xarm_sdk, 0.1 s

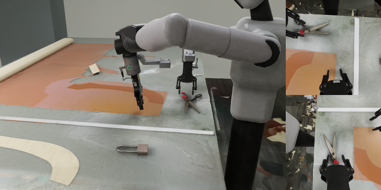R 274 -61 55, -7 43 -90, 99 17 0, 53. L 429 126 51, -18 -7 -98, -26 97 -2, 47. Camera 81 1099 522, 31 -87 -39, -94 -33 -1
right.set_servo_cartesian([274.0, -61.4, 54.7, 179.8, -25.8, 99.9])
right.set_gripper_position(644)
left.set_servo_cartesian([429.0, 125.9, 51.5, -178.9, -11.2, -165.4])
left.set_gripper_position(562)

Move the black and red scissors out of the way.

right.set_servo_cartesian([266.9, -57.1, 51.6, 179.8, -25.4, 101.3])
right.set_gripper_position(633)
left.set_servo_cartesian([430.3, 127.5, 51.3, -179.8, -11.2, -167.7])
left.set_gripper_position(551)
